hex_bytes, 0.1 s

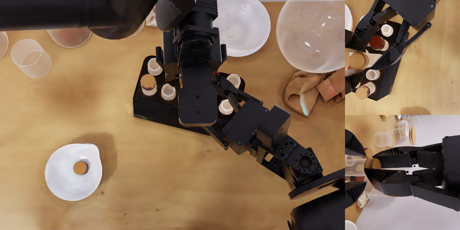R 36 705 231, -75 17 64, 65 0 76, 42. L 27 671 238, 0 100 -1, -100 0 -3, 28. Camera 858, 0 97 25, 100 0 0

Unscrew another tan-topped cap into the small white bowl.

7FF7FE8208008008009A87FC8057FE80A7F88ADFFF
